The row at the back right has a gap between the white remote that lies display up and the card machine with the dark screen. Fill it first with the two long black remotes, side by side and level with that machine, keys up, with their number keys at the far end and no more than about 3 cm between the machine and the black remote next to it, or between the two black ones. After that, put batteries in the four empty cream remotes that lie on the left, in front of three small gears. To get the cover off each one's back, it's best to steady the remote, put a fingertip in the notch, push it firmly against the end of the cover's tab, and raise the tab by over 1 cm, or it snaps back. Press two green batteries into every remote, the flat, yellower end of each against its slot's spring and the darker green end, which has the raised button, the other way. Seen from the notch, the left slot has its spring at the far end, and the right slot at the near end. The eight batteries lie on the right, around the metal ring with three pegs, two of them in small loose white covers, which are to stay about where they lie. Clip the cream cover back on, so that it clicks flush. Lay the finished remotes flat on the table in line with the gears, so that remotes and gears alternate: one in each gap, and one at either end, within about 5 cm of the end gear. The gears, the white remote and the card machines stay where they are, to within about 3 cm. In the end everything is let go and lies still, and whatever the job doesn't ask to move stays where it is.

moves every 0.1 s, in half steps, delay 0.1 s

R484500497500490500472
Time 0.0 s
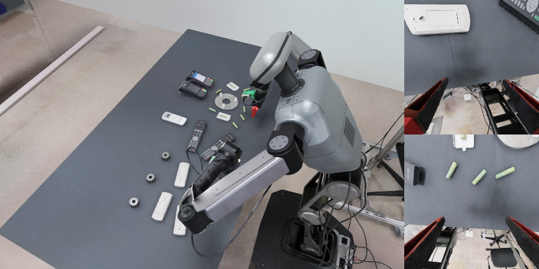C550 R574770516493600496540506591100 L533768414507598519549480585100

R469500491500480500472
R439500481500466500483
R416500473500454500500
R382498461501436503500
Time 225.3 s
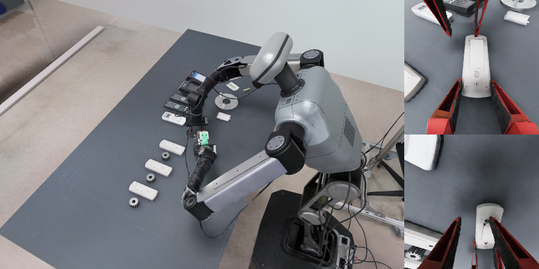C550 R495785492500600501600500510044 L504790472493568573600501509048

R496496535 L501504498
R496496541 L501504498
R508496539503506499500 L501504498
R520494539504506499500
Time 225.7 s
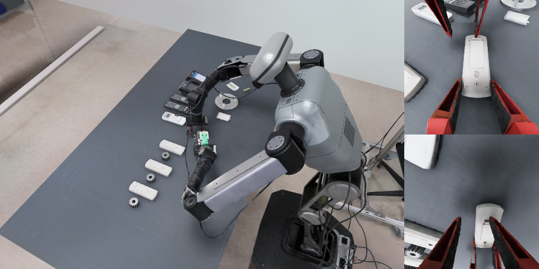C550 R495785492500600498599500511044 L504790472493568573600501509048

R533492533504504499500 L501504498
R538492530506504500500 L499504497
R528496518509504499500 L501504498
R513500506509504499500 L501504498
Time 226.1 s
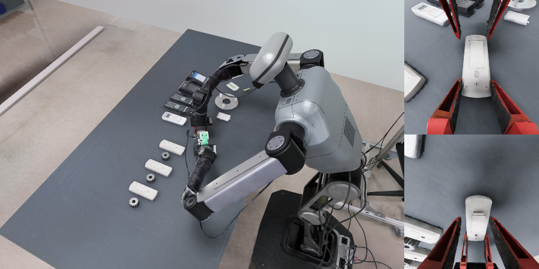C550 R502783488500600497599500511044 L504790472493568573600501509048

R501500503506504500500 L501504498
R499498502506502502500 L501504498
R496498518508504501500 L501504498
R496500530508504501500 L501504498
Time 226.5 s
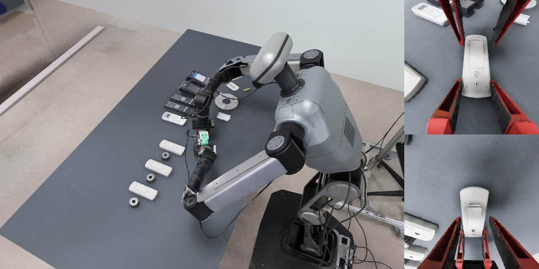C550 R503783484500600497599500510044 L504790472493568573600501509048

R494500536508504501500 L499504497
R494500536506504500500 L501504498
R493500538506504500500 L501504498
R493500538508504501500 L501504498
R494500530506504500500
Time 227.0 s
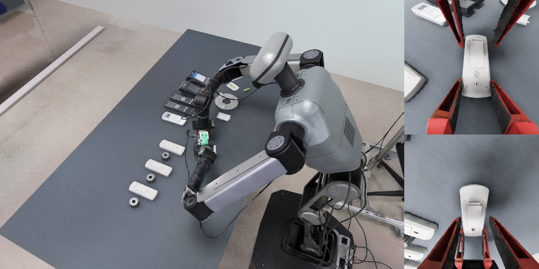C550 R503784485500600498599500511044 L504790472493568573600501509048

R497500520
R498500512 L501504498
R498498506 L501504498
L501504498
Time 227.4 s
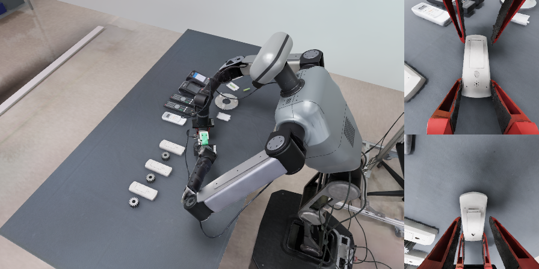C550 R503784487501600499600499509044 L504790472493568573600501509048

L501504498
L501504498
L501504498
L501504498
R499506497 L501504498
R499514496 L499504497
R499518496
R504518495 L501504498
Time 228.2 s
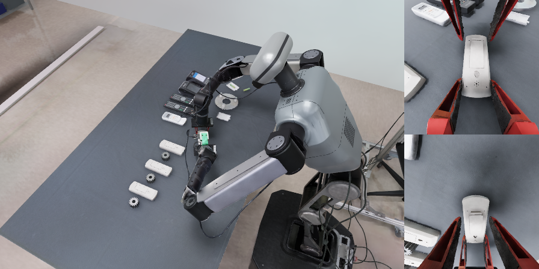C550 R502785489500600501600500508044 L504790472493568573600501509048

R505514493 L499504497
R503508491 L499504497
R503504491 L501504498
R503502492 L501504498
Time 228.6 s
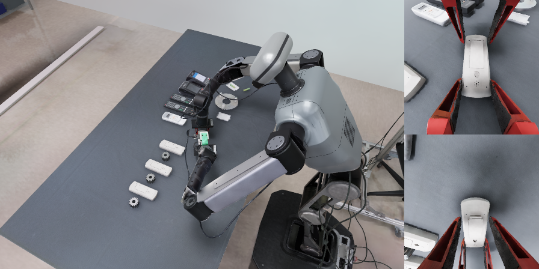C550 R502786489500600501600500508044 L504790472493568573600501509048

R502504494 L501504498
R502504494 L501504498
R502502494 L501504498
R501502496 L501504498
L501504498
R501500498500500500473 L501504498
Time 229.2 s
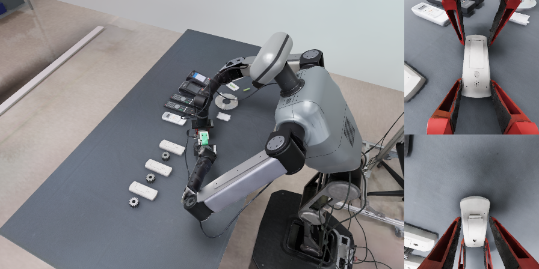C550 R502787488500600500600500509044 L504790472493568573600501509048

R501500498500500500473 L499504497
R501500498500500500483 L501504498
R500500500500500500494 L501504498
R500500500500500500494 L501504498
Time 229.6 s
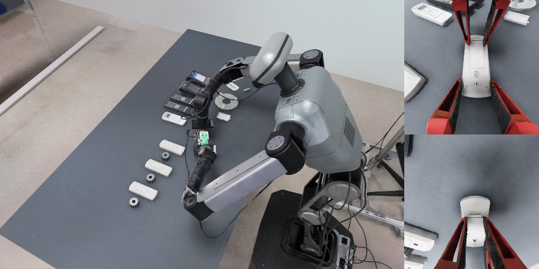C550 R502786488500600500600500509024 L504790472493568573600501509048

R500500500500500500494 L499504497
R500500500500500500504 L501504498
L501504498
L501504498
L501504498
L501504498
L499504497
L499504497
L501504498
R501488503 L501504498
R501476503 L499504497
R525470507 L499504497
R548466508500498500500 L499504497
R569484515502496501500 L499504497
R577500527503498499500 L499504497
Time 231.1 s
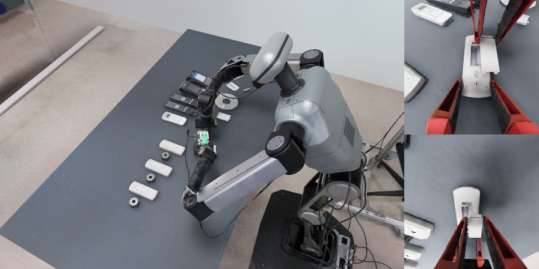C550 R510781486499600499599501511024 L504790472493568573600501509048

R560524523 L499504497
R538540518501500498500 L501504498
R518546510 L499504497
R511546504 L499504497
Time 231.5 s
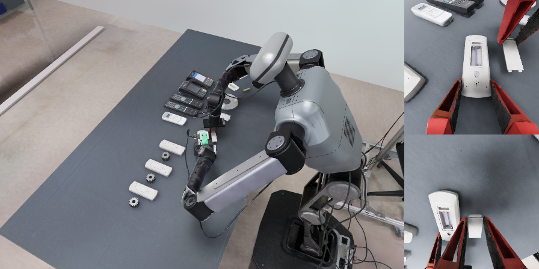C550 R517786488499600500599501513024 L504790472493568573600501509048

R506536502 L499504497
R504526501 L499504497
R501514504 L499504497
R499506504 L499504497
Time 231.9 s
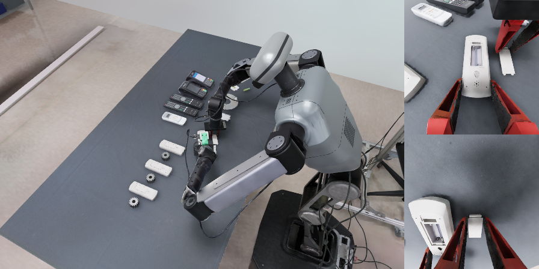C550 R518792489500600500599500512024 L504790472493568573600501509048

L499504497
L499504497
L501504498
L499504497
L499504497
L499504497
R499500502500498500514 L499504497
R499500502500498500510 L499504497
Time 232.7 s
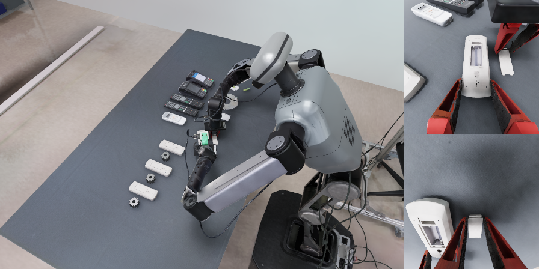C550 R518792489500600500599500512028 L504790472493568573600501509048

R499498502500500500506 L499504497
L499504497
L499504497
L499504497
L499504497
L499504497
L501504498
L499504497
L499504497
L499504497
L499504497
L499504497
R501488503500500500479 L499504497
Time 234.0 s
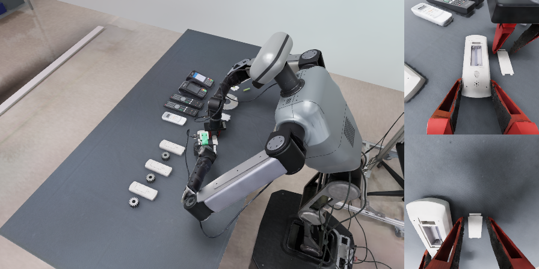C550 R518792489500600500599500512034 L504790472493568573600501509048

R502476505501502498479 L499504497
R502446507501502498488 L499504497
R498422512 L499504497
R507426553503492503500 L499504497
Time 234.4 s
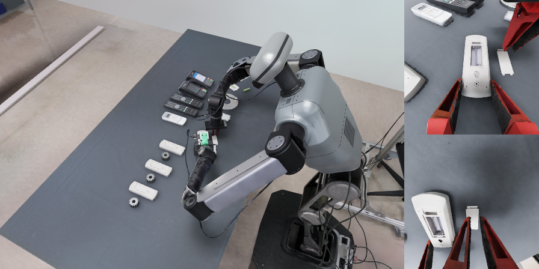C550 R520784488502600498599498512014 L504790472493568573600501509048

R517442593502486505500 L501504498
R534472633503488503500 L499504497
R542490648502488501500 L499504497
R548500654503490499500 L499504497
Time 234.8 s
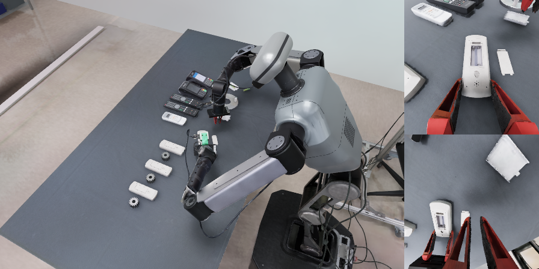C550 R524777506499600498596501527014 L504790472493568573600501509048

R551502653503492499500 L499504497
R551500651503490499500 L499504497
R551500651503490499500 L499504497
R551500651503492499500 L499504497
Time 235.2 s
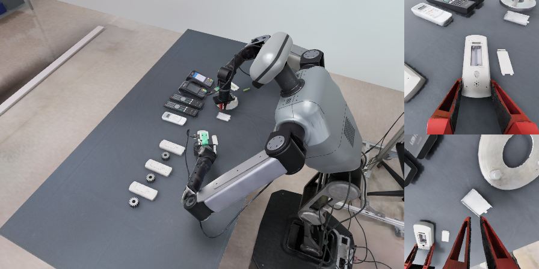C550 R533777531500600498592501540014 L504790472493568573600501509048

R553500652503492499500 L499504497
R554498650503492499500 L499504497
R554498648503492499500 L499504497
R552498643502492501500 L499504497
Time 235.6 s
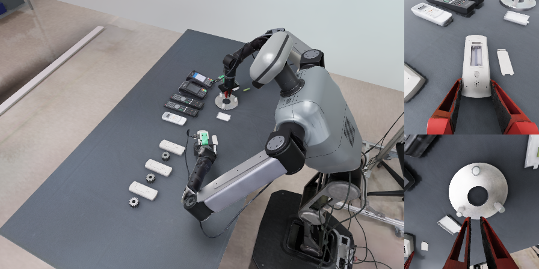C550 R541778557500600499586501551014 L504790472493568573600501509048

R550498636502492501500 L499504497
R547500620503494499500 L499504497
R544502604503496499500 L499504497
R530514572500496500500 L499504497
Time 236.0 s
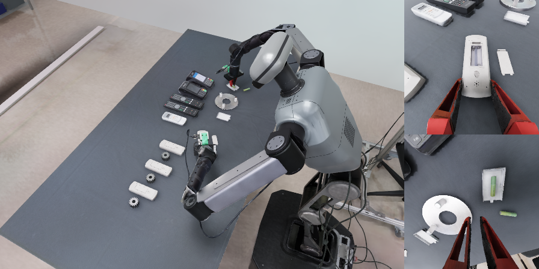C550 R549778580500600500581500558014 L504790472493568573600501509048

R520524547500498500500 L499504497
R514528522 L499504497
R508526507 L499504497
R504516501 L499504497
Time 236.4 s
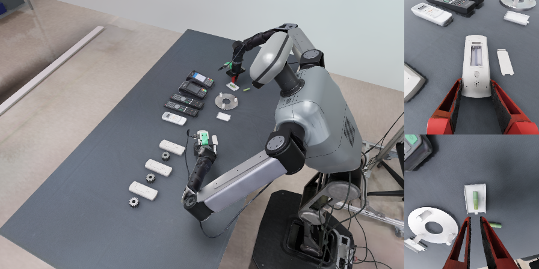C550 R552782587499600500581500558014 L504790472493568573600501509048

R501508498 L499504497
R499504497 L499504497
L499504497
L499504497
L499504497
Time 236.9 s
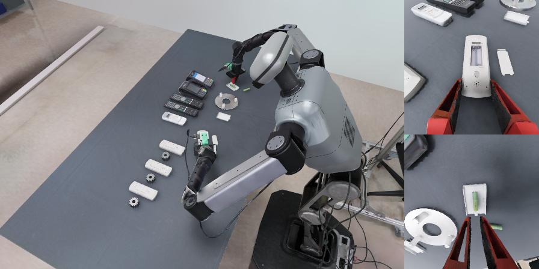C550 R552783587500600500581500559014 L504790472493568573600501509048

L499504497
L499504497
R501508504500496500500 L499504497
R497516508500492500500 L499504497
R499526508501490498500 L499504497
R498534506500490500500 L499504497
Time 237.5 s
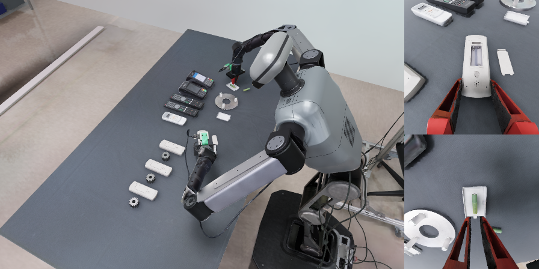C550 R552785589500600500578500562014 L504790472493568573600501509048

R497534501500494500500 L499504497
R500528500 L499504497
R501522498 L499504497
R501518498 L499504497
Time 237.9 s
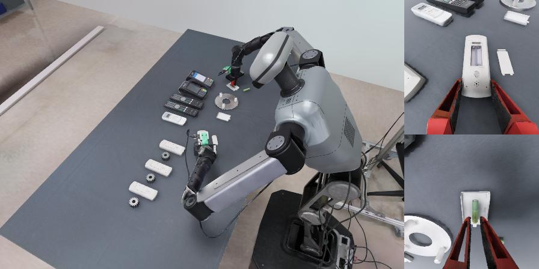C550 R551790589500600500577500564014 L504790472493568573600501509048

R503510499 L501504498
L499504497
L499504497
L499504497
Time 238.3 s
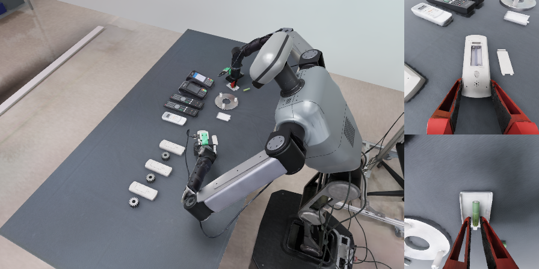C550 R552792589500600500577500564014 L504790472493568573600501509048

L499504497
L499504497
L499504497
L499504497
R499500502500500500491 L499504497
R499500502500500500491 L499504497
L499504497
L499504497
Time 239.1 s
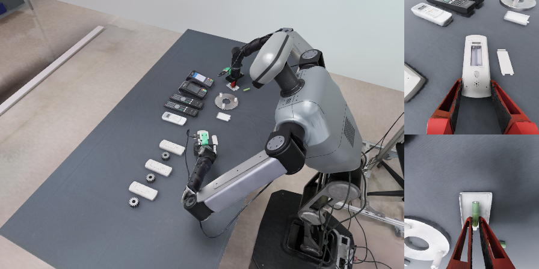C550 R552792589500600500576500565010 L504790472493568573600501509048

L499504497
L499504497
L501504498
L499504497
L499504497
L499504497
L499504497
L499504497
L499504497
R501486498 L499504497
R501474498 L499504497
R499444496500502500491 L499504497
R499420496 L499504497
R478428459498510499491 L499504497
R459448418497516497491 L499504497
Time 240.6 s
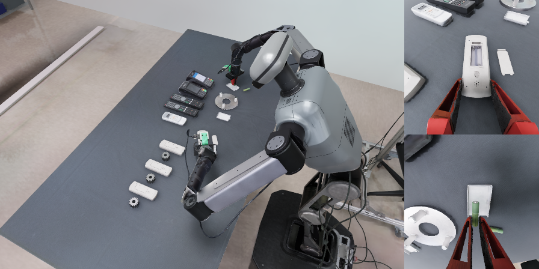C550 R551781585501600500579499561010 L504790472493568573600501509048

R443474383493514495491 L499504497
R434488367492512497491 L499504497
R437496364491512497491 L499504497
R442498363491512497491 L501504498
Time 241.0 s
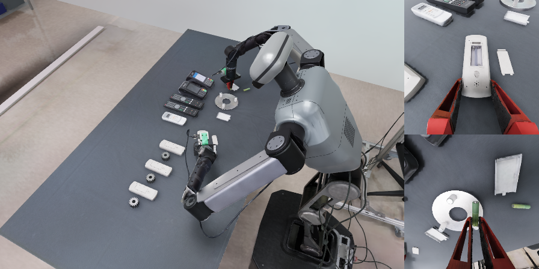C550 R541778563504600495587499549009 L504790472493568573600501509048

R442496363491512497491 L499504497
R440496361491512497491 L499504497
R440496361491512497491 L499504497
R441496359491510497491 L499504497
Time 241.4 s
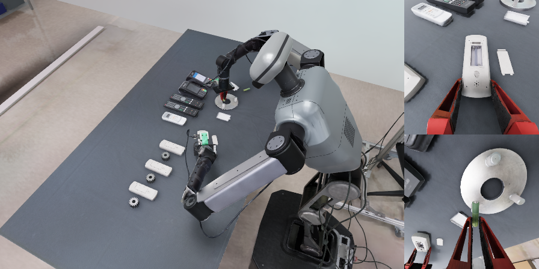C550 R530778539505599488593500536009 L504790472493568573600501509048

R441496359491512497491 L499504497
R440496361490512499491 L499504497
R441498359490512499491 L499504497
R443500359490514499491 L499504497
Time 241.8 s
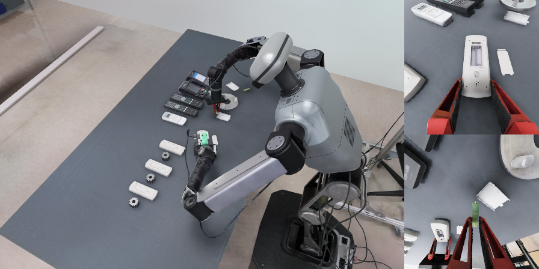C550 R519778515505598482597500524009 L504790472493568573600501509048

R445500360490512499491 L499502497
R448498363490512499491 L499504497
R453498378492510499491 L499504497
R460500391492508499491 L501504498
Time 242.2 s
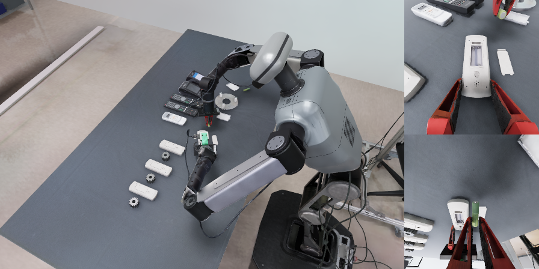C550 R509778491503597475599500512009 L504790472493568573600501509048

R471512418494506500491 L499504497
R482524441496504501491 L499504497
R496528469 L499504497
R502526488
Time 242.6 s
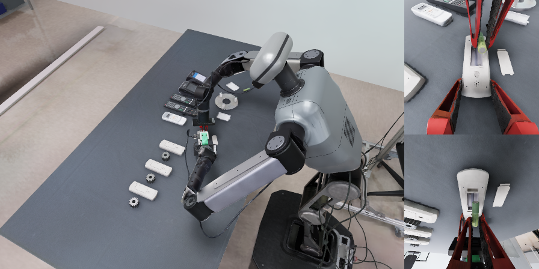C550 R504780479502596472600500510009 L504790472493568573600501509048

R503516499 L499504497
R502508501 L499504497
L499504497
L499504497
